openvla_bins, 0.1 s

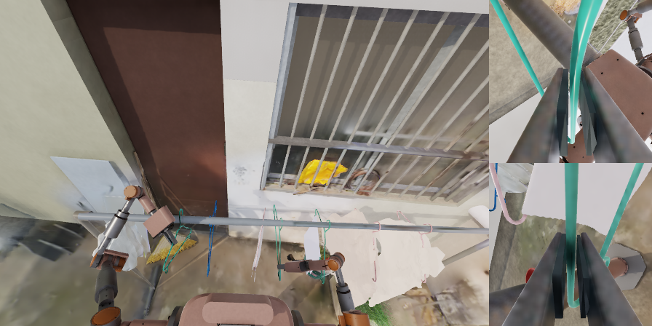R 192 556 1083, -72 35 60, 69 24 68, 7. L -328 367 937, 61 79 -11, 74 -61 -28, 7. Camera 2470, 4 -71 -71

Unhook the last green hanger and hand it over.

128 128 128 128 128 128 0 128 130 132 132 128 128 0
